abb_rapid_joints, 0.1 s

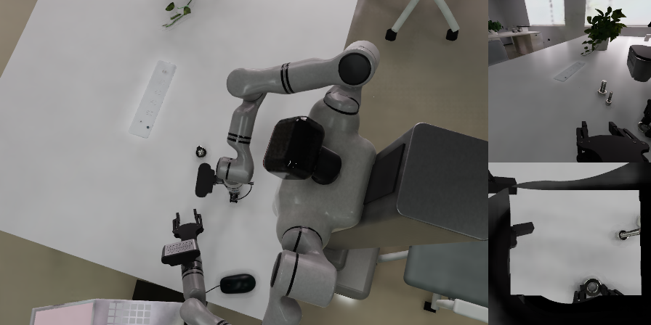R joints 79 121 -155 -70 -114 -69 263, 197 32 16, -1 1 -100, 18 -98 -1, 35. L joints 1 -84 120 79 57 42 -79, 310 162 94, 42 -72 -54, -86 -50 0, 47. Camera 107 224 1288, 7 -23 -97, -95 -31 0
T_ROB_R: MoveAbsJ [78.6,121.5,-155.2,-70.2,-113.9,-69.0,263.2], vmax, fine, tool0;
T_ROB_R: g_MoveTo 34.9;
T_ROB_L: MoveAbsJ [1.3,-84.0,119.6,79.5,56.6,41.9,-79.2], vmax, fine, tool0;
T_ROB_L: g_MoveTo 47.1;

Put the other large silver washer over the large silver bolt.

T_ROB_R: MoveAbsJ [80.1,114.1,-151.7,-76.0,-109.9,-72.6,261.6], vmax, fine, tool0;
T_ROB_R: g_MoveTo 25.3;
T_ROB_L: g_MoveTo 48.2;
